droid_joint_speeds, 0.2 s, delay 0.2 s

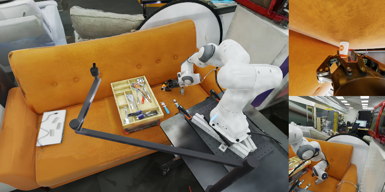R joints -30 100 16 -65 86 139 -162, 617 -30 29, 58 61 -53, -72 69 0, 51. Camera -259 655 1265, 55 -31 -78, -49 -87 0

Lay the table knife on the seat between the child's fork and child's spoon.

[0.18, -0.48, -0.18, -0.37, -0.45, 0.02, 1.17, 0.40]
